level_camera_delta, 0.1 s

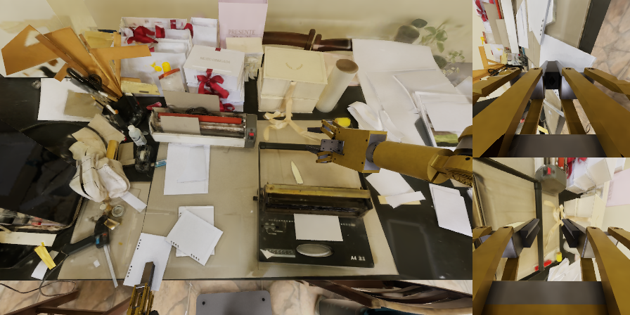R 243 497 335, -16 76 63, 3 -64 77, 43. L -228 684 -6, -13 50 86, 8 86 -49, 0. Camera 703, 3 88 48, 100 -4 0

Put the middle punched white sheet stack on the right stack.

R500500500500500500502 L500501491498500500500
